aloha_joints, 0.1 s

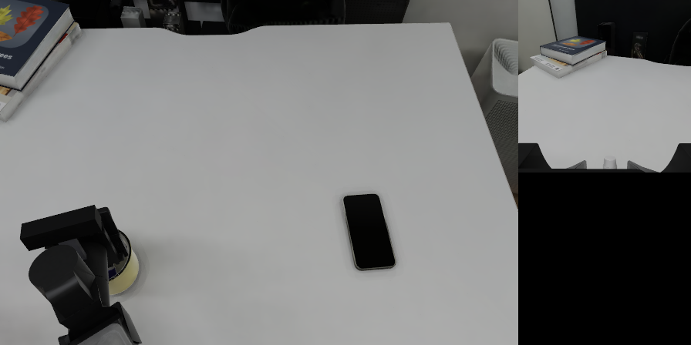R joints 34 112 52 45 16 4, 449 244 97, 93 28 -25, 29 -96 1, 46. Camera 147 -19 771, 52 -1 -86, 0 -100 1
[0.586, 1.957, 0.900, 0.786, 0.285, 0.065, 0.62]

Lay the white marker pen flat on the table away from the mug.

[0.587, 1.958, 0.899, 0.793, 0.291, 0.074, 0.00]
